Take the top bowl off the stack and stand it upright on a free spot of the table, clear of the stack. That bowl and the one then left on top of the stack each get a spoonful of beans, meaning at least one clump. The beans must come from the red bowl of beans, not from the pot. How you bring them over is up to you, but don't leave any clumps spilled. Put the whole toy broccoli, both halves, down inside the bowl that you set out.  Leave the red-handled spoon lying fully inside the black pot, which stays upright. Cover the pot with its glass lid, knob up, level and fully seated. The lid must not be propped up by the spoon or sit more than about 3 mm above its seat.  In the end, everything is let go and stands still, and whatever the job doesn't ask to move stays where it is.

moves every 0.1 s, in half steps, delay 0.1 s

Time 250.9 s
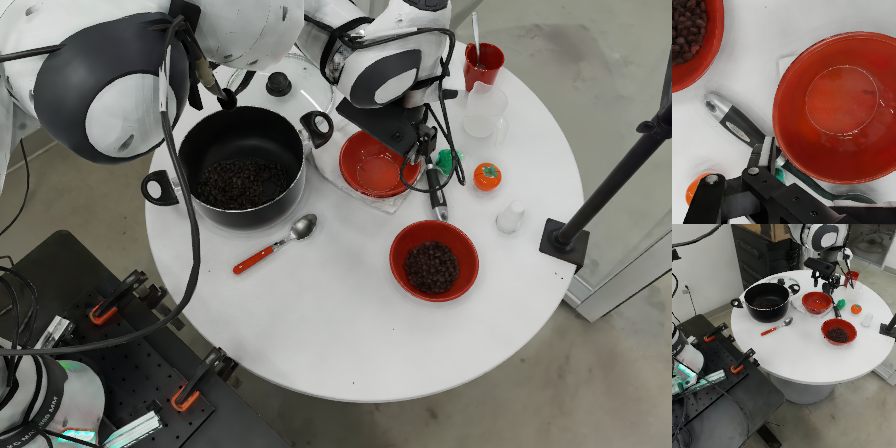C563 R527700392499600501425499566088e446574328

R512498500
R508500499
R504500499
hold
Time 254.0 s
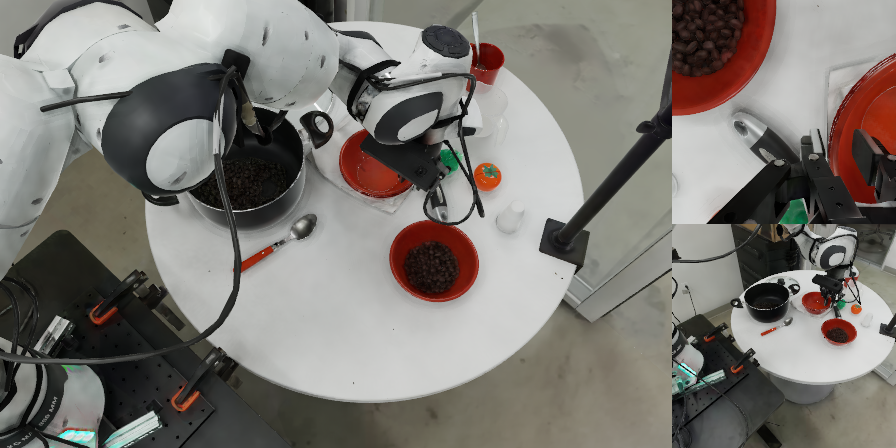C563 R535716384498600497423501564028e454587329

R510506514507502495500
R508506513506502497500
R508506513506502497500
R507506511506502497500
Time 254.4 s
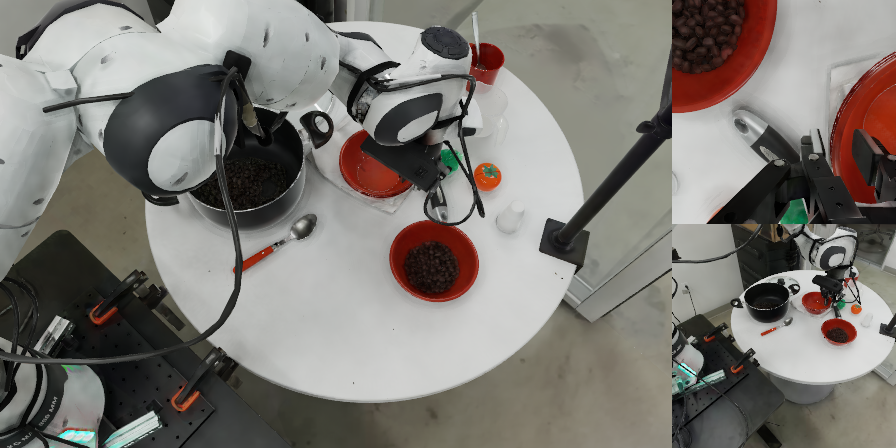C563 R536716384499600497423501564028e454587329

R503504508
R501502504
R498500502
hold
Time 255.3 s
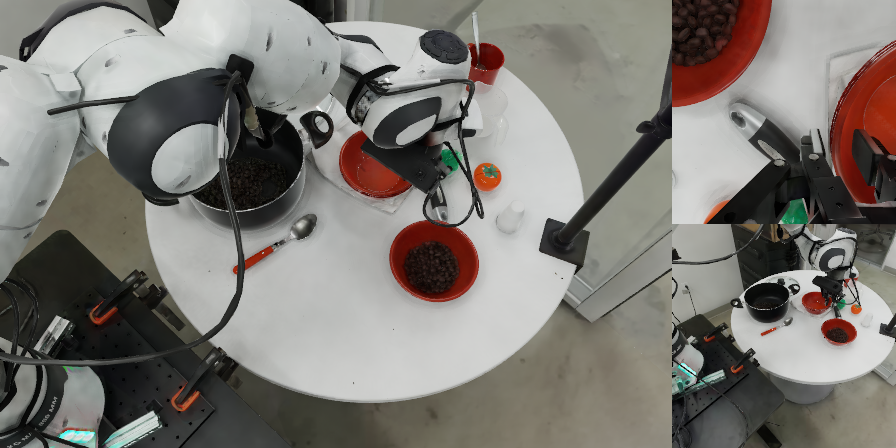C563 R537717386500600500424500565028e454588329

R498500498500500500472
R498500498500500500475
R498500498500500500485
hold
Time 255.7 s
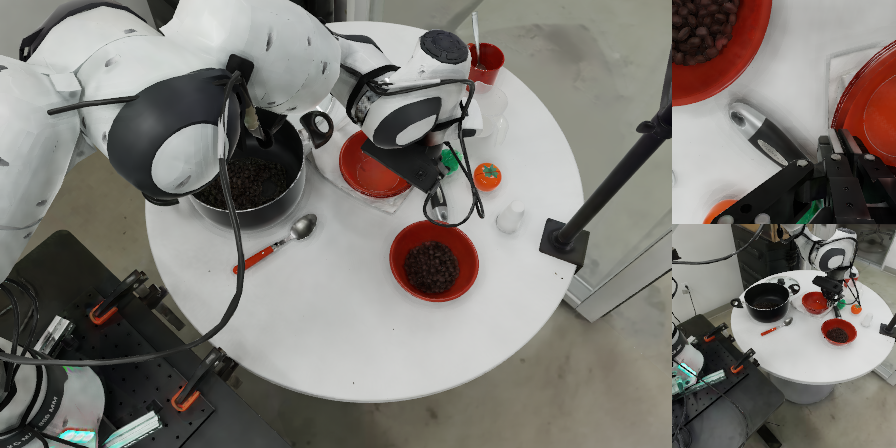C563 R537717386500600500424500565004e454588329

hold
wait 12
R498478498
R498456498
R498428498
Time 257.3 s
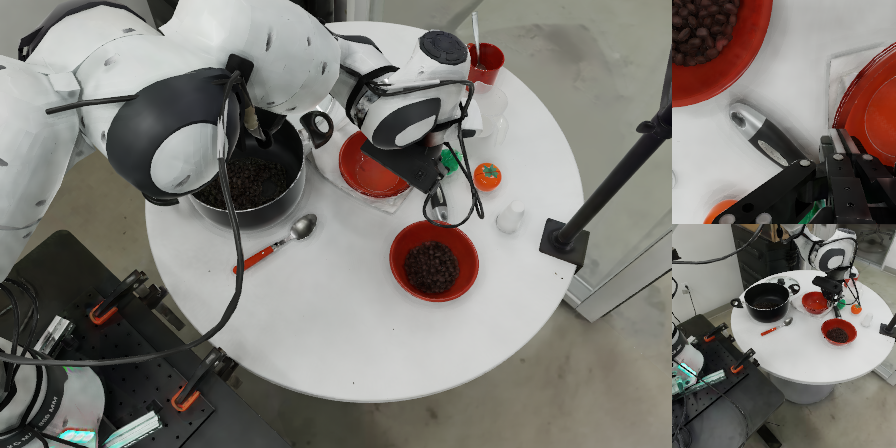C563 R537717386501600500424500565003e454587329

R498404498
R484390468
R470384437
R456410411495500505498
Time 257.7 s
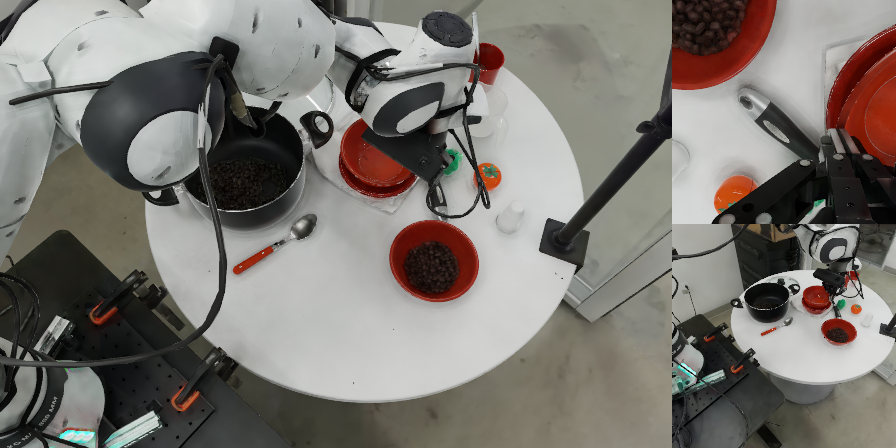C563 R537706385502600502424500565003e452580326

R447434398495500505498
R445456398495498503498
R449476400
R453486405
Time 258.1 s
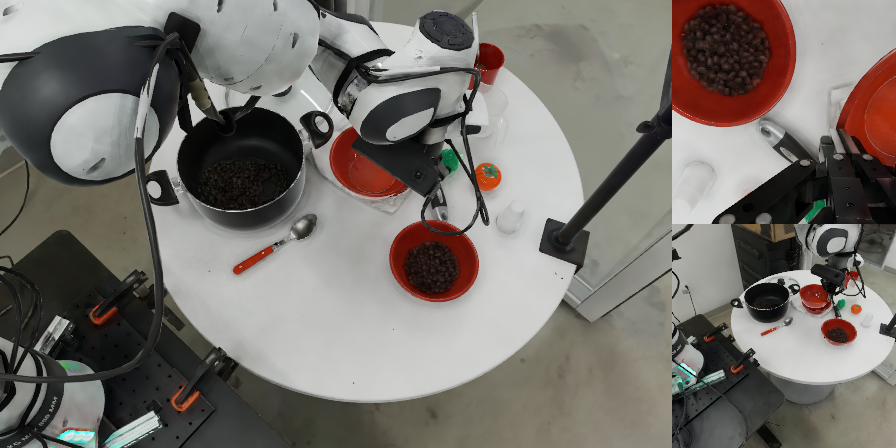C563 R531698372500600501424499565003e447567320

R456492407
R458494407
R462492410
R464490412
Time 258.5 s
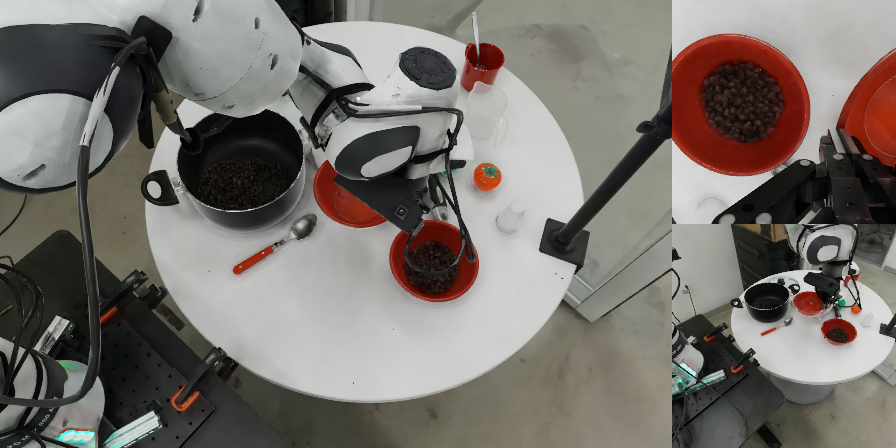C563 R524700357499600500424500565003e444560315

R466490413
R467490415
R467490415
R469492417
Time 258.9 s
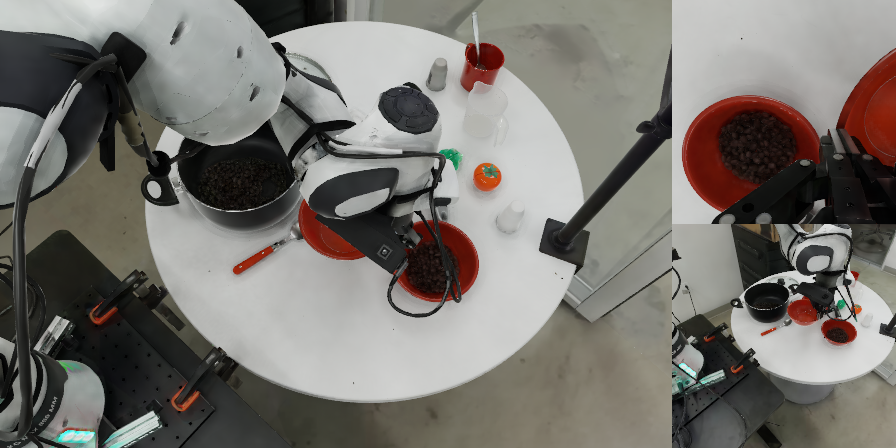C563 R518701343499600499424500565003e442555309

R471494417
R471496417
R475504420
R476512422
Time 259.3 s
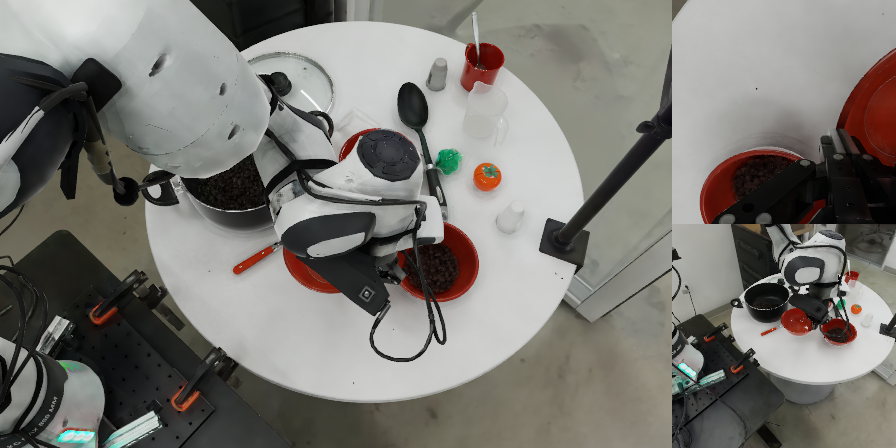C563 R511703329499600499424500564003e441552304

R478518426
R486532444
R495538463
R505540480
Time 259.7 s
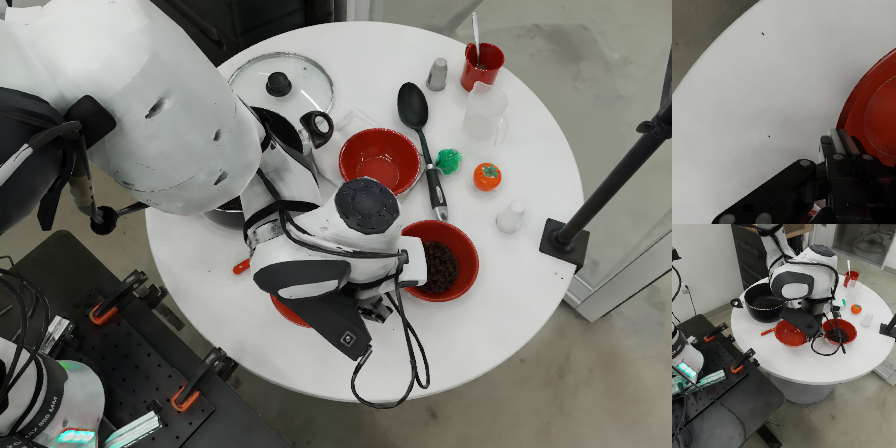C563 R506708317499600499424500565003e441551301

R513534492
R520536501
R523534507
R527532510
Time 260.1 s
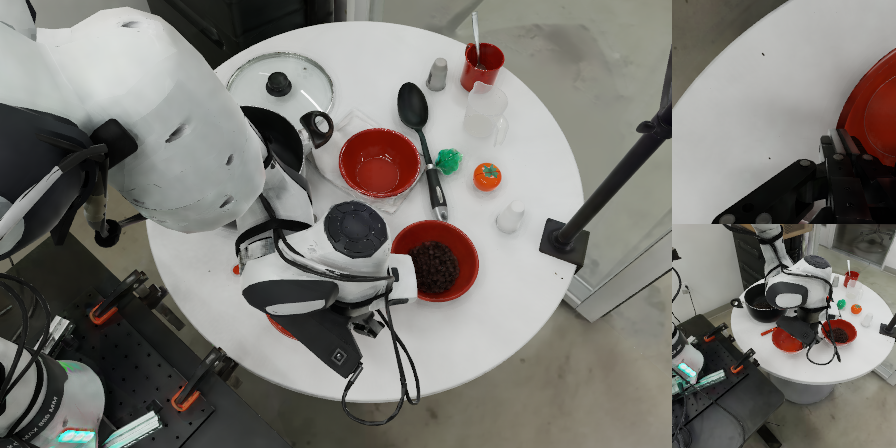C563 R503713314499600499424500564002e444553300

R529528512
R531526512
R533524513
R535524513
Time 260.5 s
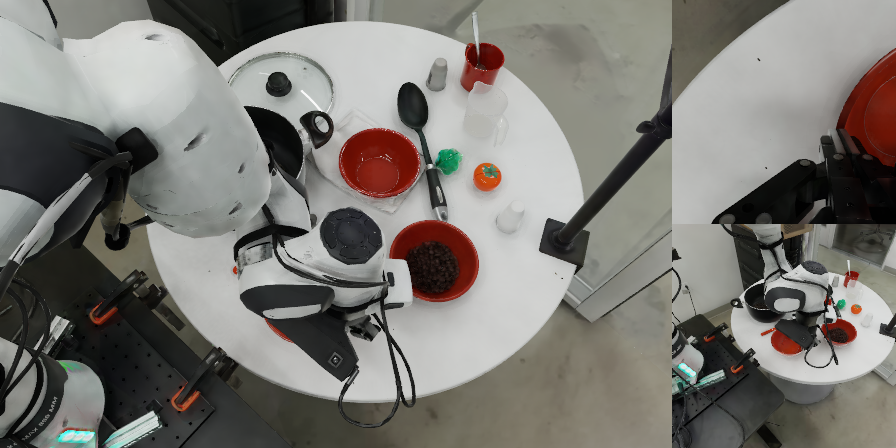C563 R502716313499600499423500564002e446555301

R537526513
R537522513
R537518513
R537514513
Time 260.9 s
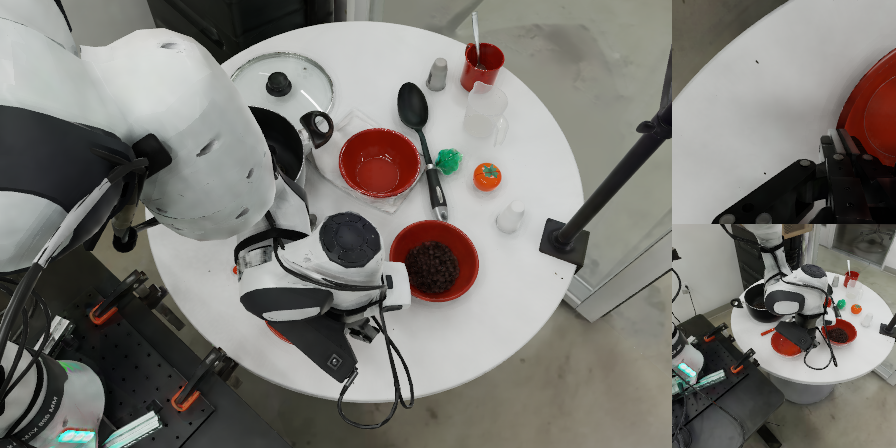C563 R502718313499600499423500564002e448557301

R537510513
R533508513
R523506507
R512504504
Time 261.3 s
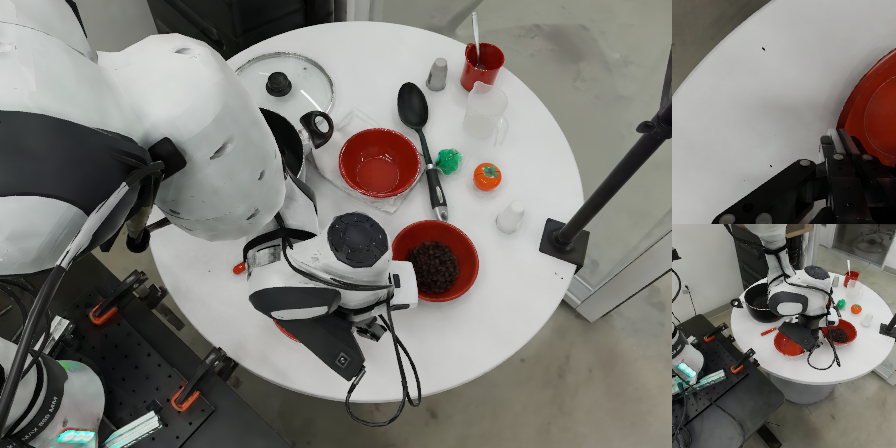C563 R506719314500600500424500565002e450558302

hold
hold
R496496499
R496496499
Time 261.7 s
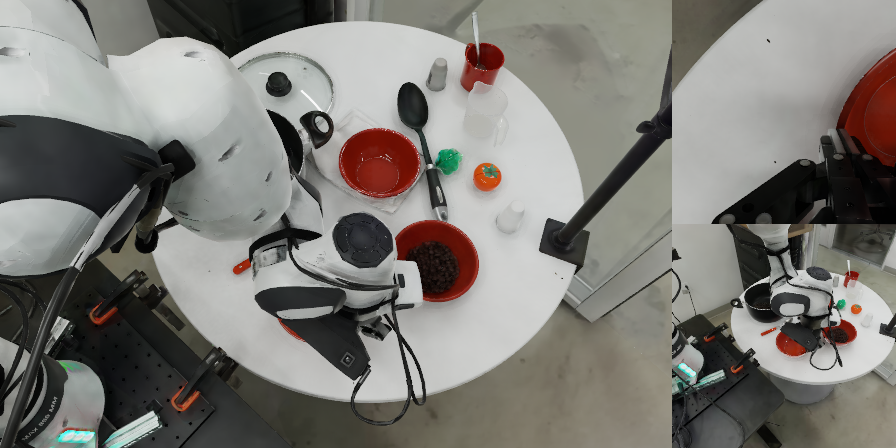C563 R507720315501600500424500565002e451559302

R496496499
R496496499
R496496499
R496496499
R496496499
R496496499
R496496499
R496496499
R496496499
R496496499
R496496499
R498496500
R498496500
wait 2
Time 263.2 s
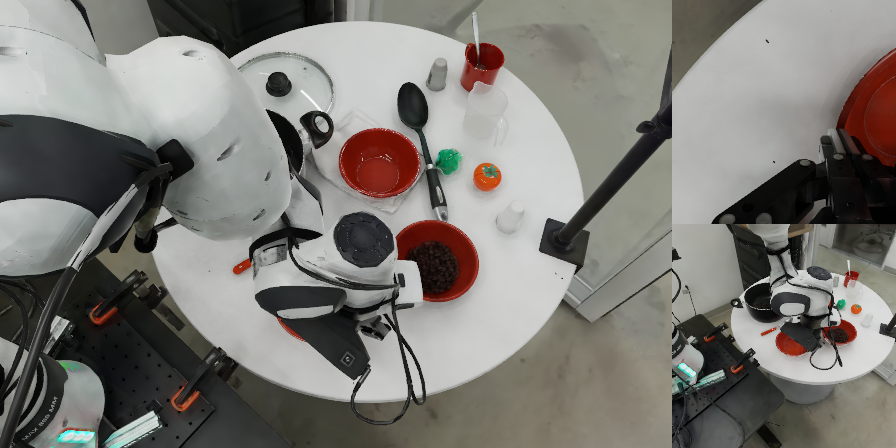C563 R507720315500600500424500565002e450559302

hold
hold
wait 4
R500500500500500500538
R500500500500500500538
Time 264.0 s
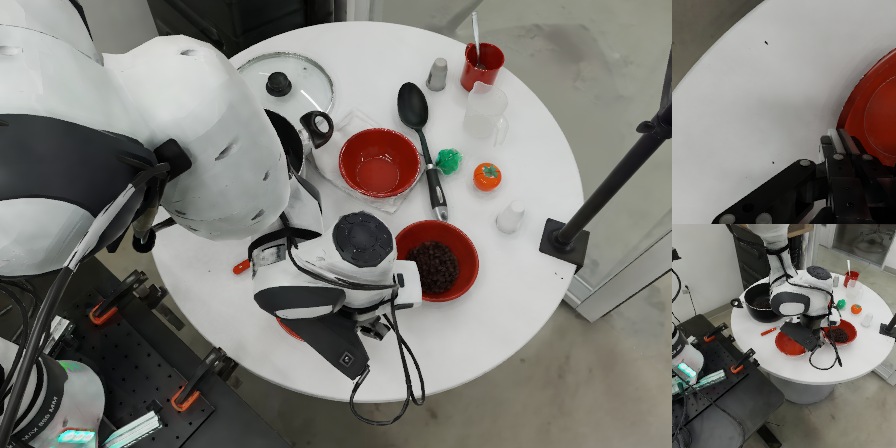C563 R506720315500600500424500565002e450559302

R500500500500500500535
R500502500500500500525
R500502500500500500516
R500502500500500500506
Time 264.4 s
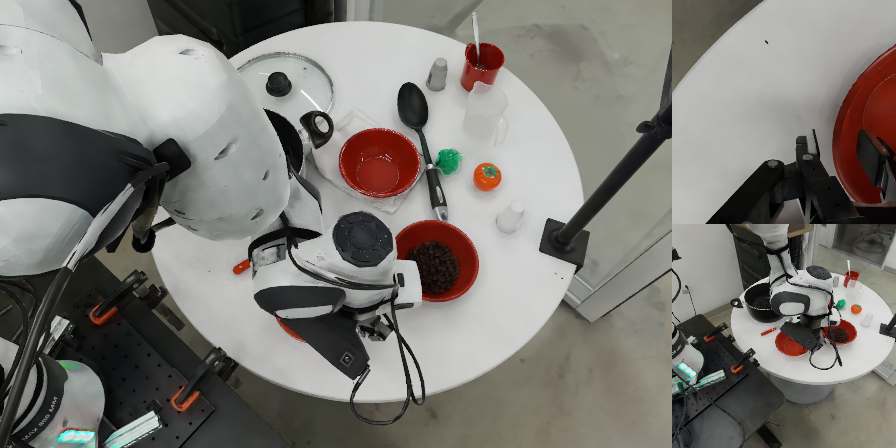C563 R506719315500600500424500565038e450559302

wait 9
R502480502500502500500
R504458503500504500500
R523450523500508500500
R543448542498512500500
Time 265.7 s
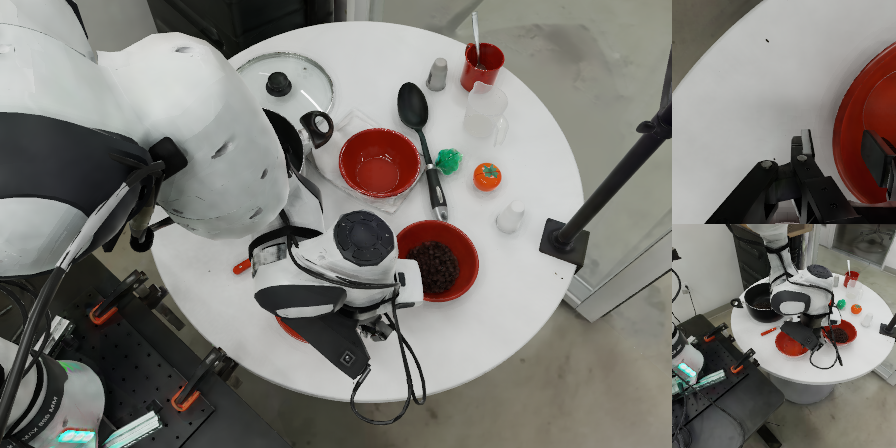C563 R507718315500600501424500565041e449558302

R550458551498512500500
R562474561498510502500
R568488564498508502500
R572496560498508502500
